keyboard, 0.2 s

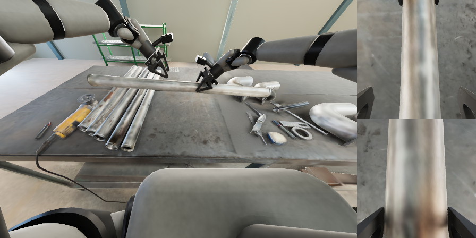R 104 257 483, -67 74 -1, -1 1 100, 56. L -53 185 487, 63 77 1, 0 1 -100, 77. Base. Camera 462, 1 72 70, 100 -2 0

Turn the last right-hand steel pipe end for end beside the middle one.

R> x41 L> d6 f17 w1 q1 j1
